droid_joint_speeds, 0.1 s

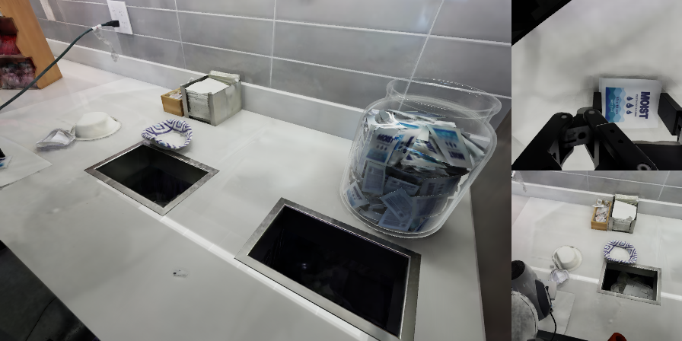R joints 12 -4 33 -157 2 155 73, 285 275 11, 0 0 -100, 51 86 0, 57. Camera 233 -568 395, 66 45 -60, 57 -82 2

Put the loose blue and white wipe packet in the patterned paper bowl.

[-0.02, 0.03, -0.01, 0.03, 0.04, -0.08, -0.07, 0.80]
